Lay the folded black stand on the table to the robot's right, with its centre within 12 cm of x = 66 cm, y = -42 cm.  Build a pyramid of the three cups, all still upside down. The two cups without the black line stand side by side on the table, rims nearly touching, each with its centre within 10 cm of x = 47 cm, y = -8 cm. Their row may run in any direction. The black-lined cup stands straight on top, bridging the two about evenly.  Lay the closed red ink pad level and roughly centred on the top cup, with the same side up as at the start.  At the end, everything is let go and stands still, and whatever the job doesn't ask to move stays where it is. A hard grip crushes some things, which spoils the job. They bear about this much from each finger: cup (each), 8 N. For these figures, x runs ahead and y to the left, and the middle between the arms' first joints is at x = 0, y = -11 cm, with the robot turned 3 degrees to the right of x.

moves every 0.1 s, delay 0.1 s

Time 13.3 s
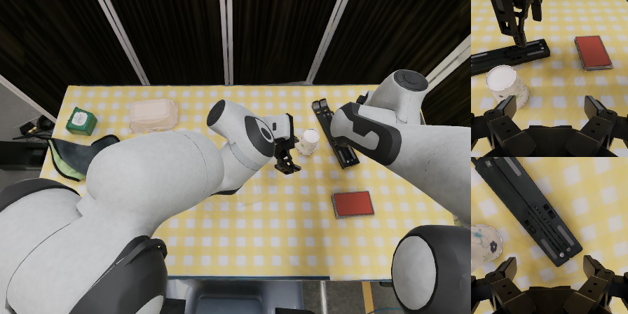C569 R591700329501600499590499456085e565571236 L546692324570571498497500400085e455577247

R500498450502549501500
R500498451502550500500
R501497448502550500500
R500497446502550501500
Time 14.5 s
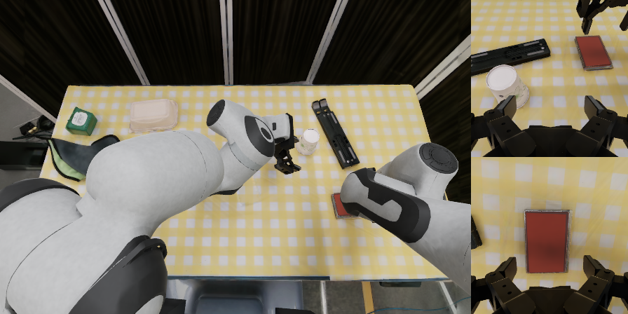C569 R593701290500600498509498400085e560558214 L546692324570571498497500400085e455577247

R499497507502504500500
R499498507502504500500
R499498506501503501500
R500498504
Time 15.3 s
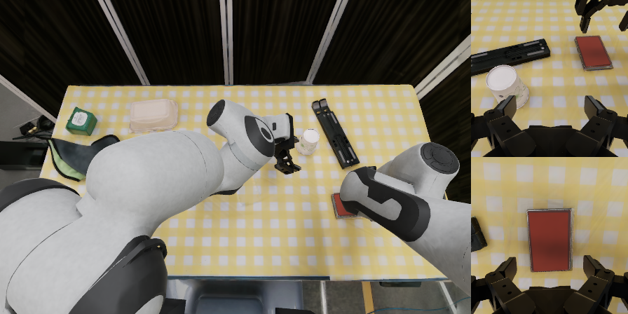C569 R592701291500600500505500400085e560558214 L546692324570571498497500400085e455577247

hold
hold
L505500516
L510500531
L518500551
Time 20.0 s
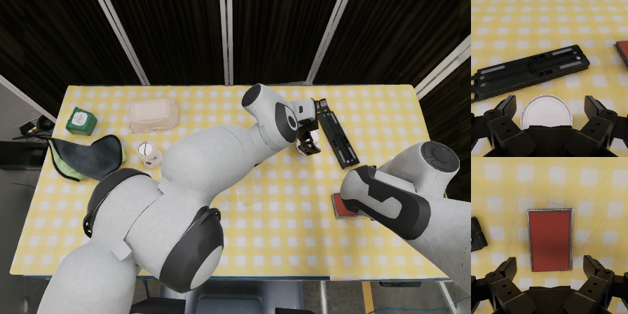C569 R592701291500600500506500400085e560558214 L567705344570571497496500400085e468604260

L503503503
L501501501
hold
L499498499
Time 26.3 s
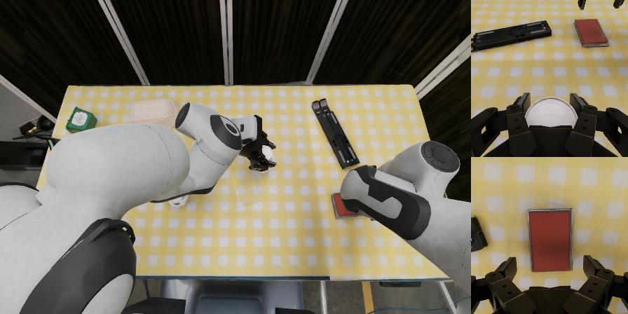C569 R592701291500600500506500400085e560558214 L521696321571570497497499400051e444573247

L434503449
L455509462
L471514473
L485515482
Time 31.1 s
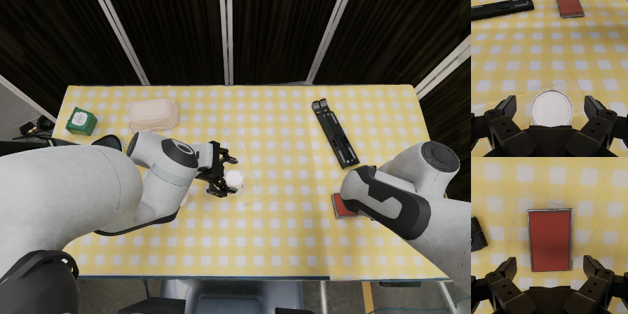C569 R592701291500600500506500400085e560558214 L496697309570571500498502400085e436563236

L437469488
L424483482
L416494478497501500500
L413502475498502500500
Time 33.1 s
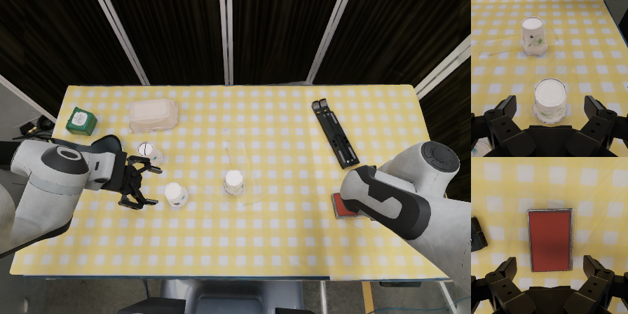C569 R592701291500600500506500400085e560558214 L441691299571571498497501400085e421558224

L501501503
L500501502
L500502501
L499502501
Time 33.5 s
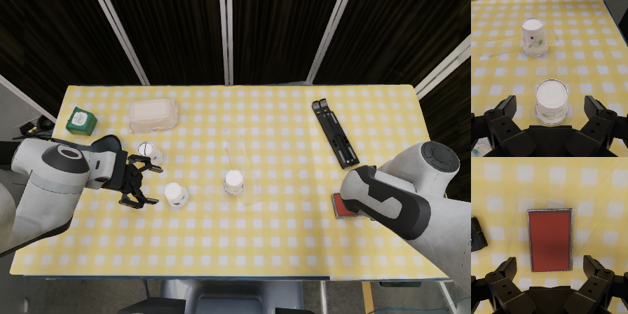C569 R592701291500600500506500400085e560558214 L442691299571571498497501400085e421558225

L500502500
L500502500
L500502500
L505507500
L511512501
L516517501
L519520502
L520522504
L521523505
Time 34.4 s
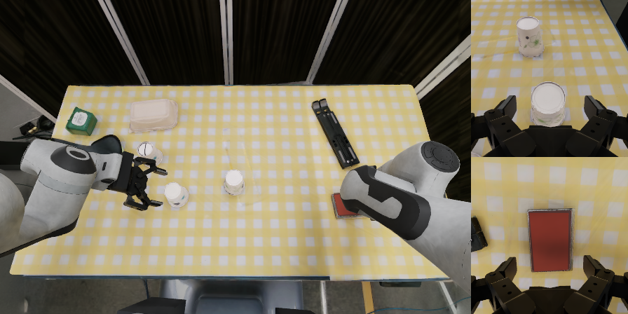C569 R592701291500600500506500400085e560558214 L446695298571570495495499400085e422559228

L521523505501497501500
L521523505502497501500
L520522504502497501500
L519521503502498501500
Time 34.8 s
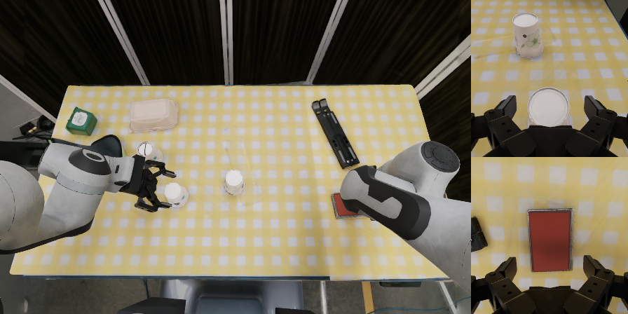C569 R592701291500600500506500400085e560558214 L451700298571570495495499400085e422560231

L516519502502498501500
L513516502502497501500
L509512504502497501500
L505508504502497501500
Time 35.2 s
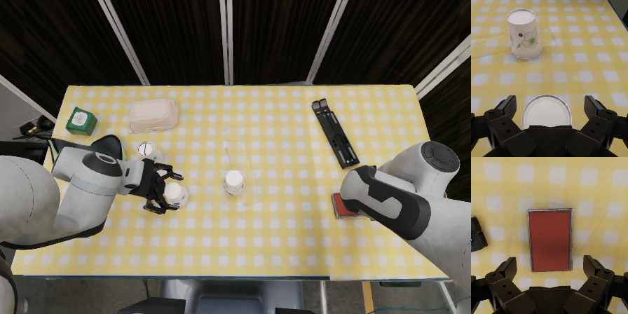C569 R592701291500600500506500400085e560558214 L455704297571570495494498400085e423562234

L503506505502497501500
L503504506502497501500
L503504506502497501500
L503504506502497501500
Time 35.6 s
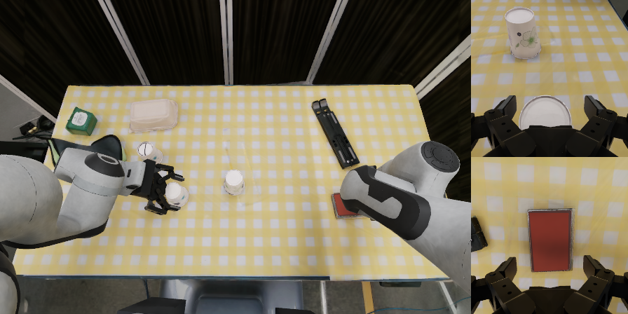C569 R592701291500600500506500400085e560558214 L455704297571570495495498400085e424562235

L502504504502497501500
L502504502
L500503500
L499501498
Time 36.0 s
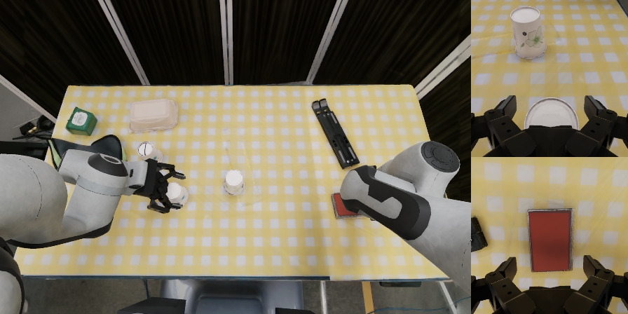C569 R592701291500600500506500400085e560558214 L457706298571571498497500400085e424563236

L498500498
L498499499
L499499498
L500499498
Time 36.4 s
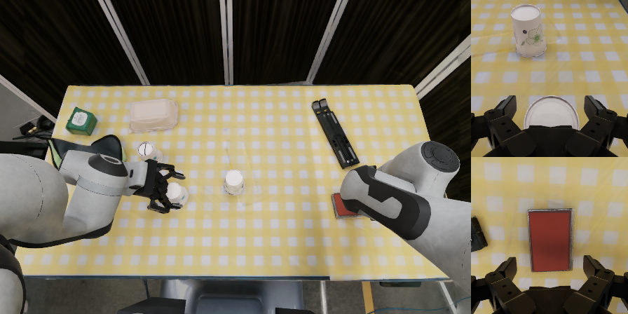C569 R592701291500600500506500400085e560558214 L456706299571571498497500400085e424563236

L501499498
L501499498
L501499498
L500498499
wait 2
L500498500500500500466
L500498500500500500466
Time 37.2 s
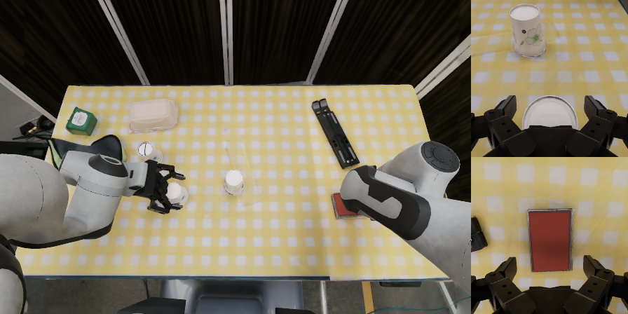C569 R592701291500600500506500400085e560558214 L456706298571571498497500400084e424563236

L500498500500500500467
L500498500500500500483
hold
hold
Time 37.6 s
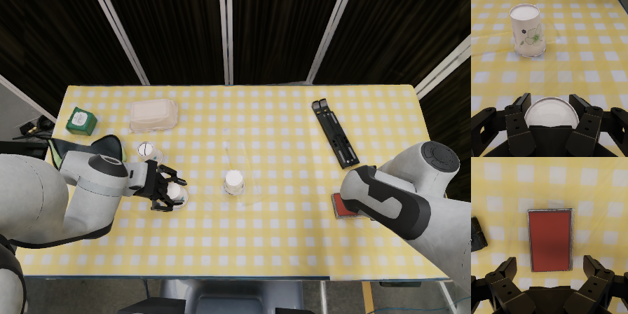C569 R592701291500600500506500400085e560558214 L456706298571571498497500400051e424563236

hold
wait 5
L500489499
L501479499
L505470500
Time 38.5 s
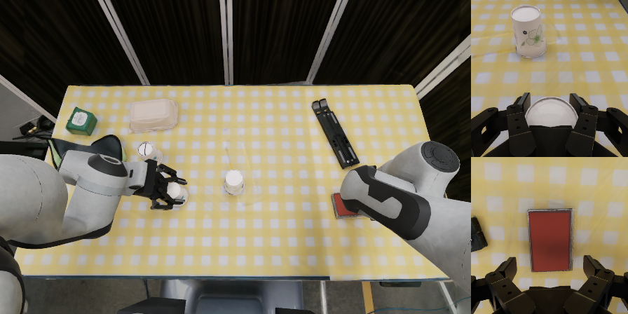C569 R592701291500600500506500400085e560558214 L456705299571571499497501400051e424562235

L508464500
L511468499
L512474498498502502500
L508485495497502502500
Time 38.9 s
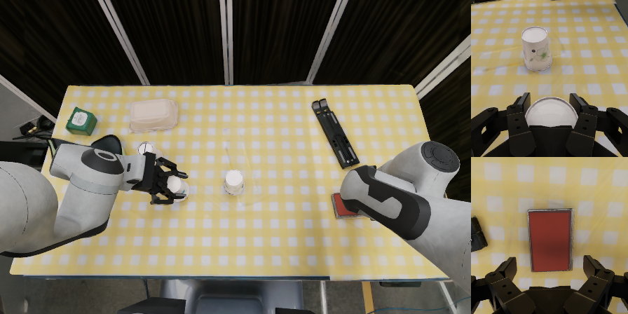C569 R592701291500600500506500400085e560558214 L459694301572570501498503400051e425559228

L504495494497502502500
L500501493496502502500
L499503493496501502500
L499503494496501502500
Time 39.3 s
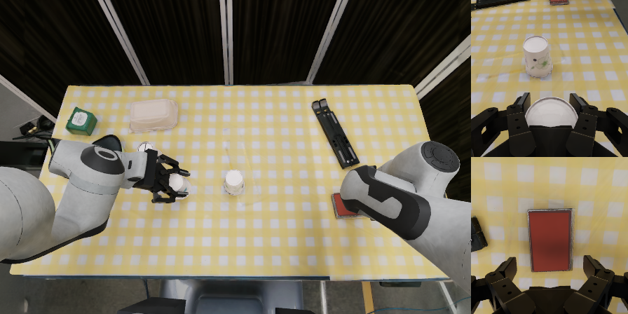C569 R592701291500600500506500400085e560558214 L461692301571570501498503400051e426558225

L499503495497501501500
L499502497
L500501498
hold
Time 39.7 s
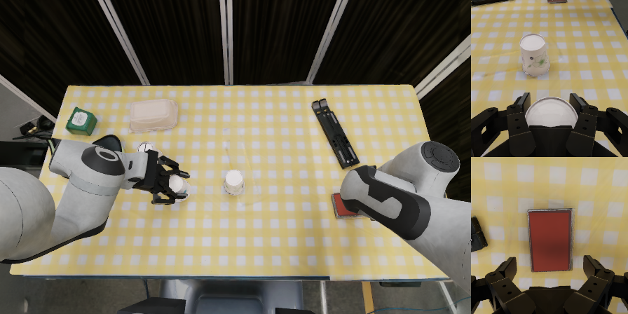C569 R592701291500600500506500400085e560558214 L460693300571571499497501400051e426558225

hold
hold
hold
L498500501
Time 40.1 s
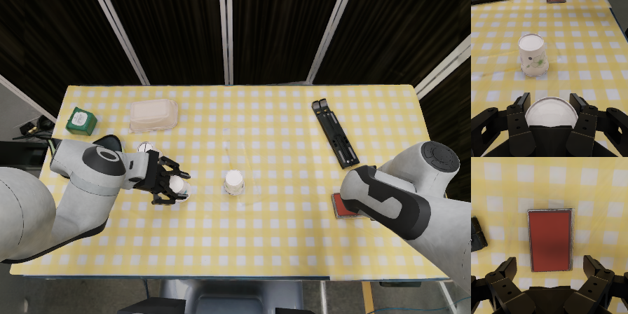C569 R592701291500600500506500400085e560558214 L460693300571571498497500400051e426558225

hold
hold
hold
hold
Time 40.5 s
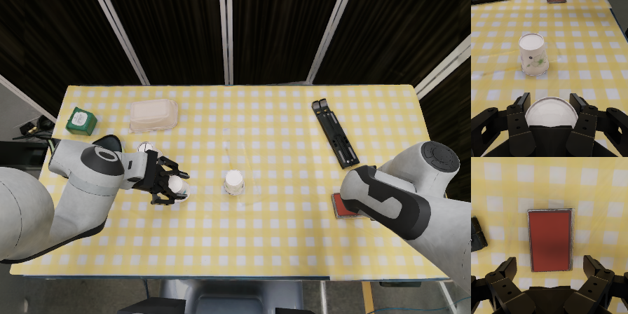C569 R592701291500600500506500400085e560558214 L460693300571571498497500400051e426558225

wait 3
L513501506
L526502512
L545505521
L560508530
L558517532
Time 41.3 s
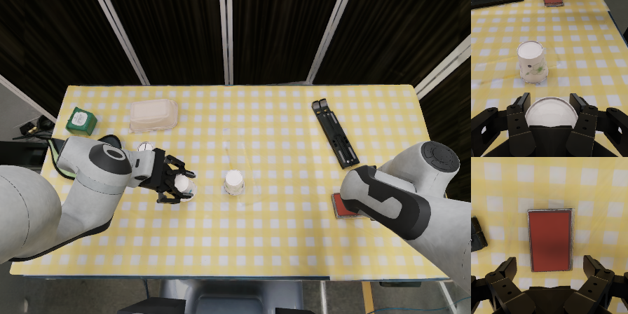C569 R592701291500600500506500400085e560558214 L469691301571571497495501400051e428558227

L551525529
L531531522499497500500
L515535518499496500500
L509531515499496500500
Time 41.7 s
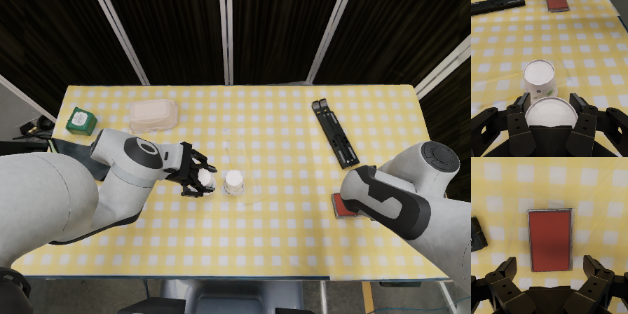C569 R592701291500600500506500400085e560558214 L481696305570571495493500400051e431561233

L509527513501496500500
L511521512502497500500
L511517510503497500500
L510515509503498500500
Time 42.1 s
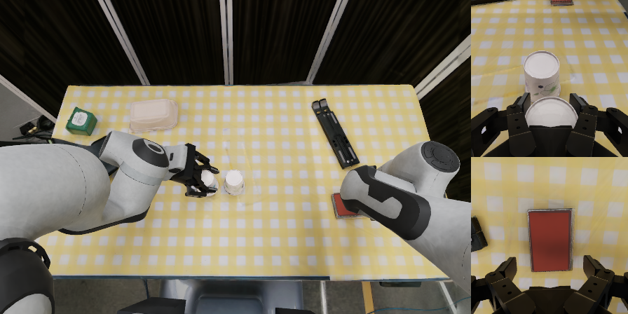C569 R592701291500600500506500400085e560558214 L482701306570571495495498400051e431564237

L508515509503498500500
L506514509502498500500
L505513510502497500500
L505512510502497500500
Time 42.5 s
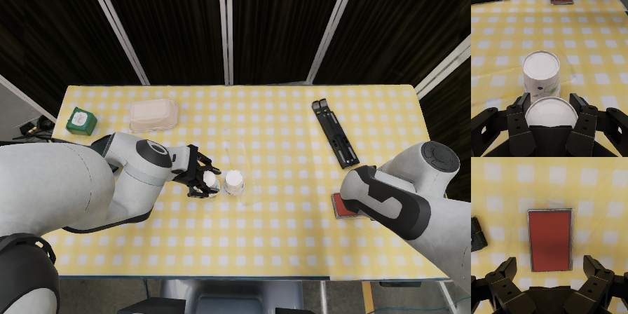C569 R592701291500600500506500400085e560558214 L483702306570571495495498400051e432565239

L505510510503497500500
L504510509503498500500
L504509509503498500500
L504509507
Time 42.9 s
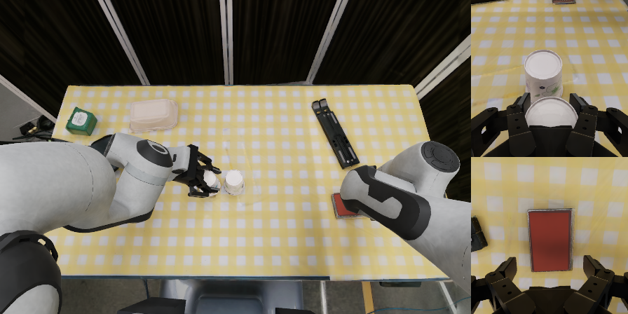C569 R592701291500600500506500400085e560558214 L483703307570571496496499400051e432565240

L503507505
L501504503
L499501502
L498498501
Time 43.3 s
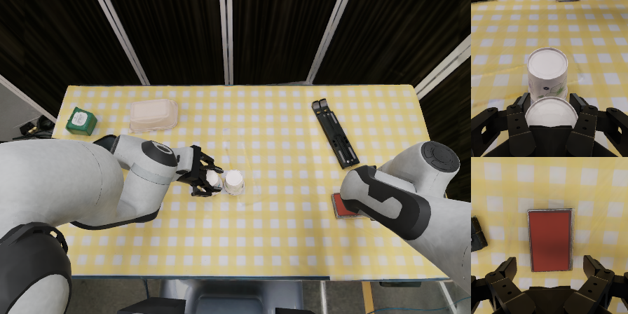C569 R592701291500600500506500400085e560558214 L485706308570571497496500400051e433567242

L498497500
L499497499
L500497498
L500497498
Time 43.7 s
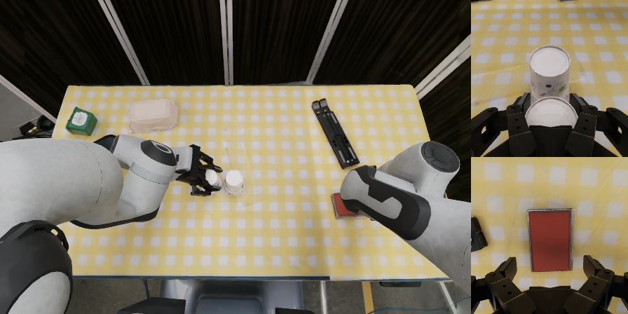C569 R592701291500600500506500400085e560558214 L484706309570571498497500400051e433567242

L500497498
L500497498
L500497498
L500497498
L500497498500500500534
L500497498500500500534
L500497498500500500533
L500497498500500500521
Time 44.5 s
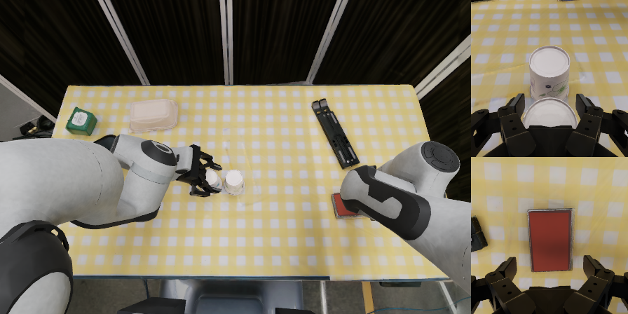C569 R592701291500600500506500400085e560558214 L484706309570571498497500400071e433567242

L499498498500500500507
L499499498
L499499497
L499500497
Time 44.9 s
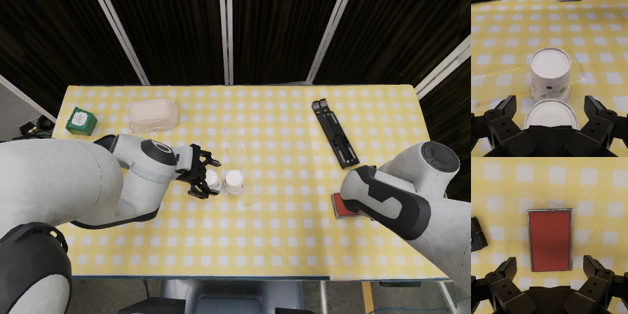C569 R592701291500600500506500400085e560558214 L484705309570571498497501400085e433566241

L500500498
hold
hold
hold
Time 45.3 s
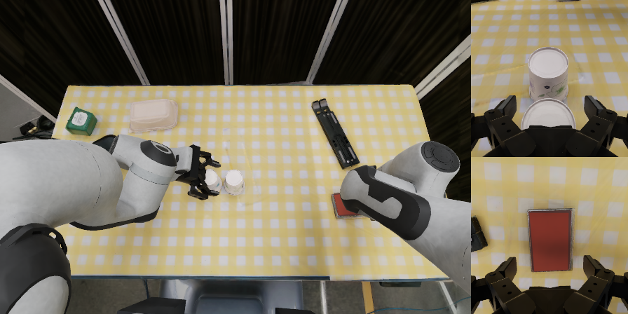C569 R592701291500600500506500400085e560558214 L484705308570571498497501400085e433566240

L493493498
L485485497
L477478497
L472473496
L461465497
L452460498
